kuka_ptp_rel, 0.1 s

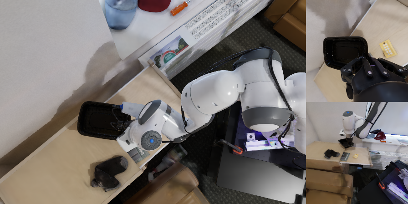R joints -2 36 15 -116 -66 156 -27, 620 137 87, 34 -17 -92, -94 -11 -33, 11. Camera 484 232 1409, 4 -16 -99, -97 -23 0

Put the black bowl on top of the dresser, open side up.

PTP_REL {A1 -1.20, A2 2.36, A3 1.57, A4 2.89, A5 0.82, A6 0.09, A7 -6.32}
GRIP(0.0)
